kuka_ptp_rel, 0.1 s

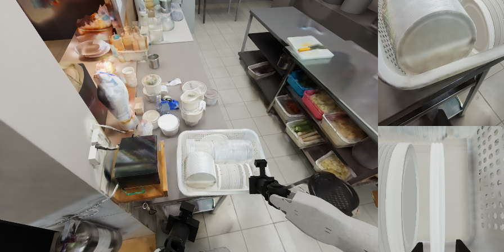R joints 15 -52 30 116 -74 -22 -50, 398 -286 132, 56 -8 -82, -13 -99 1, 23. L joints -24 36 -41 -126 21 26 -23, 306 25 204, 72 -41 -56, -50 -87 0, 0. Torso joints -42. Base. Head -8 53. Camera 166 49 896, 60 -9 -79, -15 -99 0

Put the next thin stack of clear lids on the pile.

R: PTP_REL {A1 -0.24, A2 0.18, A3 0.11, A4 -0.45, A5 0.00, A6 0.00, A7 0.32}
R: GRIP(23.9)
